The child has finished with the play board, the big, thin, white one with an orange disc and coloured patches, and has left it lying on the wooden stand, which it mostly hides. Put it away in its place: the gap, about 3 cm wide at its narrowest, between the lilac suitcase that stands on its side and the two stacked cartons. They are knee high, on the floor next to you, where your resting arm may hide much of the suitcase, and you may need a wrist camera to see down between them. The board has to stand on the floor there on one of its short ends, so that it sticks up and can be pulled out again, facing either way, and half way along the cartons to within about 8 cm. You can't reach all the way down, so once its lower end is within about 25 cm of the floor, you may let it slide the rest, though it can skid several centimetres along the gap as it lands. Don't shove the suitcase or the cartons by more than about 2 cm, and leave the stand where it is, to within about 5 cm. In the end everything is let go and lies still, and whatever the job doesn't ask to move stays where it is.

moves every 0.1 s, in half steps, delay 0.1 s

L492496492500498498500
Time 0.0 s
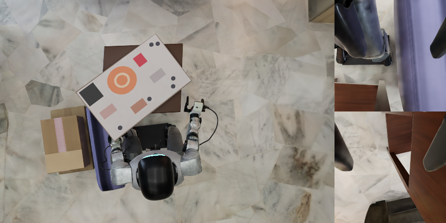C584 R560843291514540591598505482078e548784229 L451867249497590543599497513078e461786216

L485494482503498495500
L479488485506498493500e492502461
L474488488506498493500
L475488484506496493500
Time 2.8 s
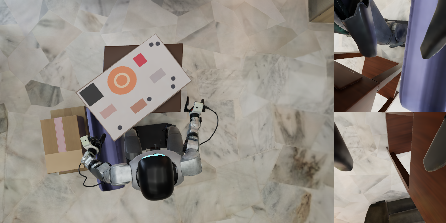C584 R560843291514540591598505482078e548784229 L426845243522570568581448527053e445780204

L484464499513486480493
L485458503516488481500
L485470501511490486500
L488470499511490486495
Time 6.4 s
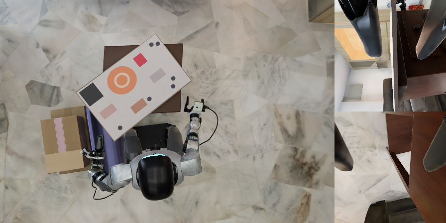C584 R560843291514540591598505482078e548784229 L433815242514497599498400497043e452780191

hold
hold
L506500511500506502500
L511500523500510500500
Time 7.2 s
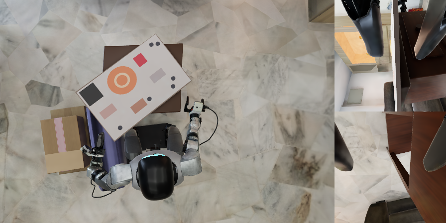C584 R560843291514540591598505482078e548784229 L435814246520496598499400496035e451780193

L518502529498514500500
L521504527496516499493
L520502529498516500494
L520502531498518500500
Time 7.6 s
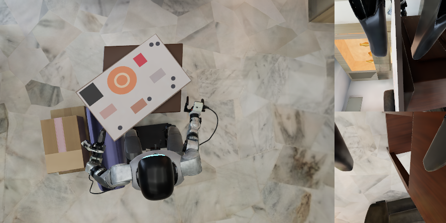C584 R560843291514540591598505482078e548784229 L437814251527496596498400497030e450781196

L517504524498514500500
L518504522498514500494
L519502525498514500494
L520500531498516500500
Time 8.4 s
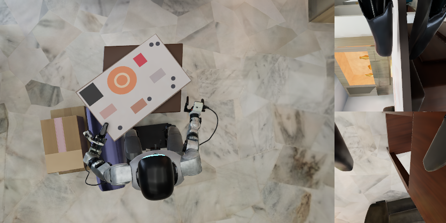C584 R560843291514540591598505482078e548784229 L441814260542497591498400497020e447781204

L513502515498510500482
L509500506498506500482
L503494505500504500493
L503490505500502500494
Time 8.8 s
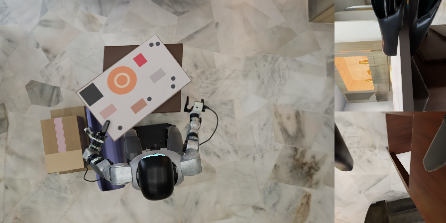C584 R560843291514540591598505482078e548784229 L443814262546498589498400498007e445780207

L501480504500502500494
L501470506e494494472
L498462508e494492472
L500458510
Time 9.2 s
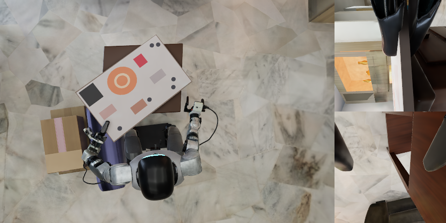C584 R560843291514540591598505482078e548784229 L442811261547500589499400501007e445780203

L501456513
L500450510504500499494
L500448510
L500446510505500497494
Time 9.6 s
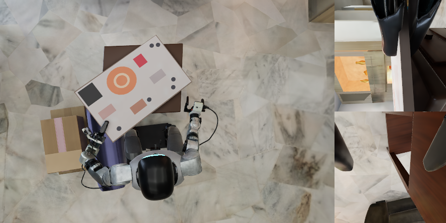C584 R560843291514540591598505482078e548784229 L442808261547503588500400503007e445779199

L497444512507498497494
L498452510509498496494
L494450509509498496494
L490446510511496496494
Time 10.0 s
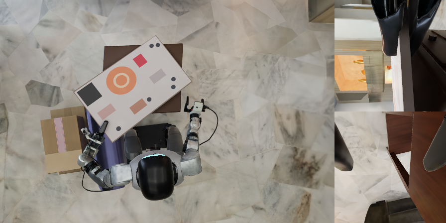C584 R560843291514540591598505482078e548784229 L442803261546507588501400507007e446779196

L488440510511496496494
L488438510511496496494
L488434510513496497494
L488434510513496497494e494494489
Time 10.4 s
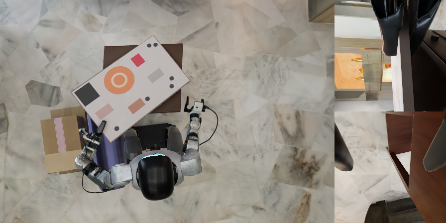C584 R560843291514540591598505482078e548784229 L440799261545510589502401510007e447779195

L490438508515496495494e492492488
L485440511517496496494
L479444514521494498494
L471442512522492501494
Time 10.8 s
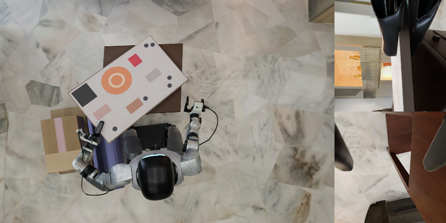C584 R560843291514540591598505482078e548784229 L438795260543513589503401513007e445777193

L467440511523492499494
L464440513523492499494
L464438513523492499494
L466438513523492499494
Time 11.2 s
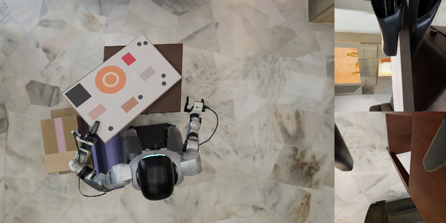C584 R560843291514540591598505482078e548784229 L433793260539515591507401513007e443776193

L479442514523494497494
L477444511524494495494
L473446511526492495494
L465444509526490495494
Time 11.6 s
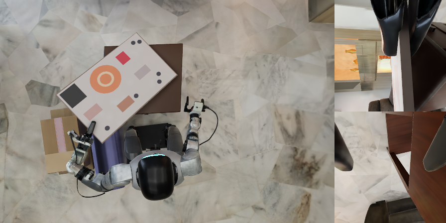C584 R560843291514540591598505482078e548784229 L429791260536516592508401514007e442774193

L461442510527490498494
L459442509525490497494
L461446510525490499494
L463446510525490497494
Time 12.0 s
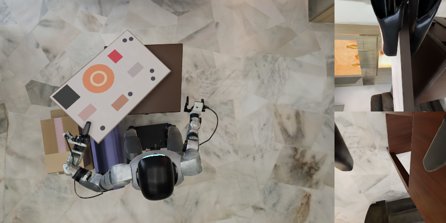C584 R560843291514540591598505482078e548784229 L424789259531514594508401512007e440773193

L469444512525490499494
L467442511525490499494
L465440509525490499494
L463436508527490498494
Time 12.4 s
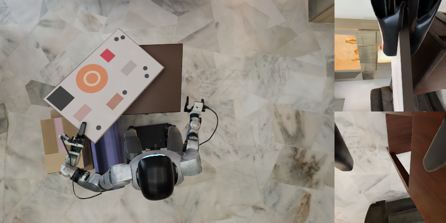C584 R560843291514540591598505482078e548784229 L418788259526515595508401513007e439772193

L463432510529490498494
L463430510529490498494
L461430510529488500494
L461430510529488500494
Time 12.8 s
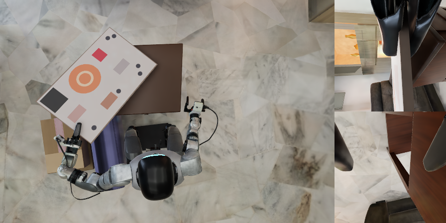C584 R560843291514540591598505482078e548784229 L413786258521514597508401513007e437770194

L465434511527490500494
L465434509526490502494e492498519
L465432509526490504494e492498517
L466428507526490504494
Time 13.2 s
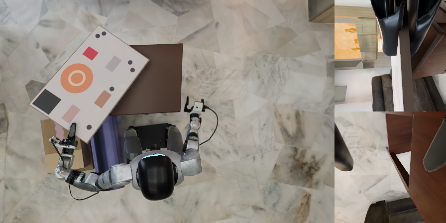C584 R560843291514540591598505482078e548784229 L409784258515513598508401512007e436769194

L464432504521492505494
L466434505521492505494
L468426507525492506494
L468424507527490506494
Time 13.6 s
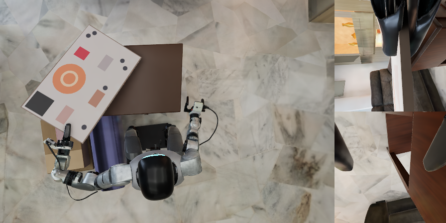C584 R560843291514540591598505482078e548784229 L404781257510515598510402514007e434767195

L468426507525492506494
L466428507525492506494
L466426505523492505494e490492518
L466426505523490505494e492494519
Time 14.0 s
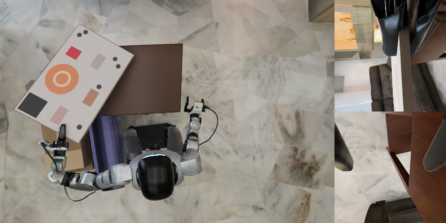C584 R560843291514540591598505482078e548784229 L398777256505516599512402515007e432765196

L467426503523490507494
L467432501521490509494
L469432503519492508494
L467428503521490509494
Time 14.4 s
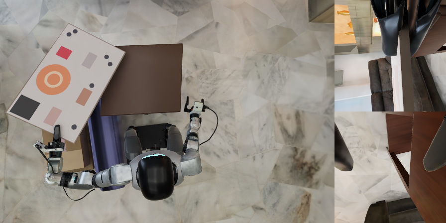C584 R560843291514540591598505482078e548784229 L394775255500517599513402517007e431764197

L469426503523492509494
L469426503523492509494
L469424501521492509494
L469426501518490510494
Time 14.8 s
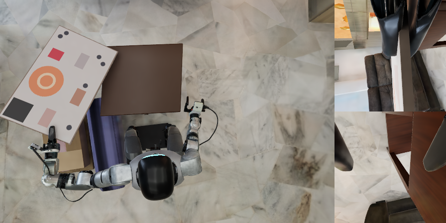C584 R560843291514540591598505482078e548784229 L389771253494520598515403520007e429760197

L467428499518490510494
L467426501518490512494
L467422501520492513494e488478516
L471426504520492513494e490480516
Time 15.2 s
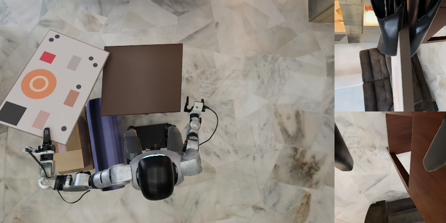C584 R560843291514540591598505482078e548784229 L384768251487524596517405526007e428757198

L471432500513492513494
L474436496505494513494
L470436496503494515494
L470434496502492517494
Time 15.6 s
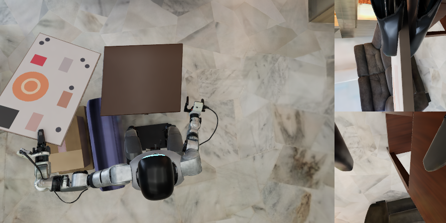C584 R560843291514540591598505482078e548784229 L380765249482529594519407532007e427754198

L481438504511496515494
L481440502507498516494
L480438496498500520494
L482440498496500520494
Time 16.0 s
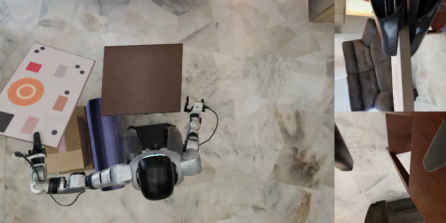C584 R560843291514540591598505482078e548784229 L377763246477537590522412542007e426749198

L489454495490502518494
L495456495486508517494
L501456494479514520494
L507462497479516520494
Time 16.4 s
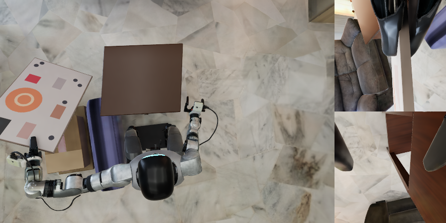C584 R560843291514540591598505482078e548784229 L375760241474554580530426560007e425740198

L512470501480520518494
L516472503479524520494
L518468512481530520494
L520474513484532519494
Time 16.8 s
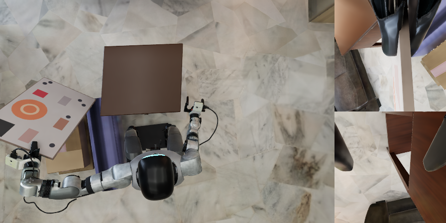C584 R560843291514540591598505482078e548784229 L377761237477569568542444571007e425733198

L523474515486536519494
L524478513486536517494
L523476515488538518494
L524476513488540518494
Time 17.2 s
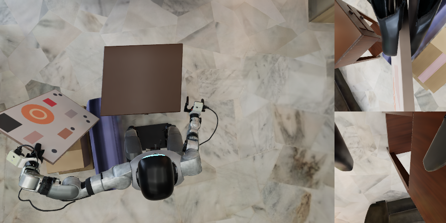C584 R560843291514540591598505482078e548784229 L381761235484579559559460570007e426730198

L522476511489542520494
L523474509491544521494
L521476505494542519494
L520476502494542519494
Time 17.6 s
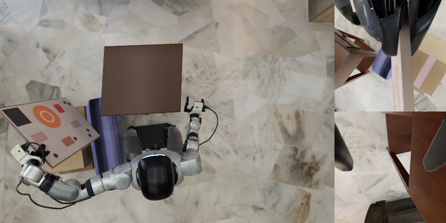C584 R560843291514540591598505482078e548784229 L386760235491585551577474558007e427728196

L516480500496540520494e509486475
L513482497496538520494e509486475
L508480500501528515494
L508478508508526512494
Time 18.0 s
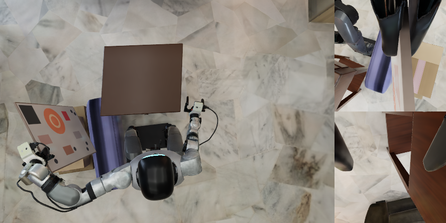C584 R560843291514540591598505482078e548784229 L389760233493590544589485544007e428726193

L505482503506524511494
L500488492501520513494
L495490487499516514494
L495488493504510511494
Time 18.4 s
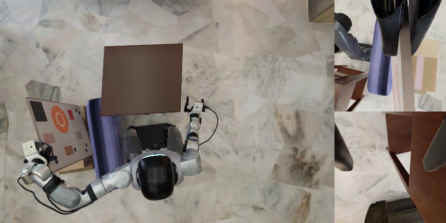C584 R560843291514540591598505482078e548784229 L392760233497590543595489529007e429725191

L497488497507508508494
L495490497505506507494
L493492494505506507494
L493492494505506507494
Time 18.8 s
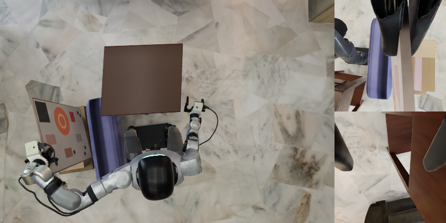C584 R560843291514540591598505482078e548784229 L393761233498591542597491524007e429726189

L491492494505504507494
L491490494504504509494
L491490494506504510494
L491490494506504510494
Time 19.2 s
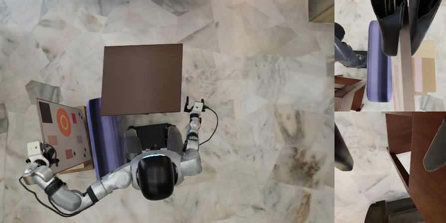C584 R560843291514540591598505482078e548784229 L394763231499591541598492519007e430726188

L491492496506504510494
L491492496505504507494
L491490496505504507494
L491490496504504509494
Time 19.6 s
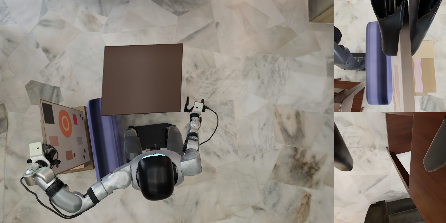C584 R560843291514540591598505482078e548784229 L394764231500592540598493516007e430726187

L491490496504504509494
L489488495507500508494
L486484499507498508494
L486484499507498508494
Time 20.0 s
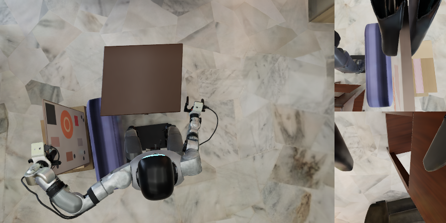C584 R560843291514540591598505482078e548784229 L395765230500592539599494513007e430726186

L487484501507498508494
L487484501507498508494
L489484502507498506494
L493488503505498503494
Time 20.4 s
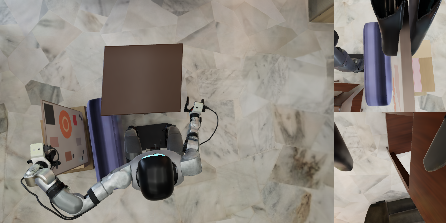C584 R560843291514540591598505482078e548784229 L394763230498591541599496513007e431726186

L494494499
hold
hold
hold
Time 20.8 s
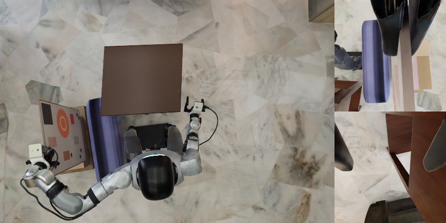C584 R560843291514540591598505482078e548784229 L393763230497591542599497514007e431727185

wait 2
L504512499
L509522496502500502494
L513532495
L513536497
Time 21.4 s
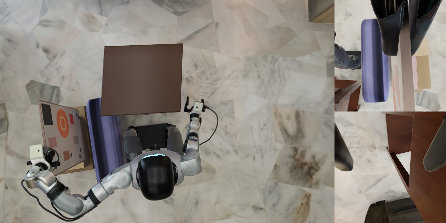C584 R560843291514540591598505482078e548784229 L394765228494590544599499515007e431728184

L515538499
L513538499
L508530500500502500494
L508532502
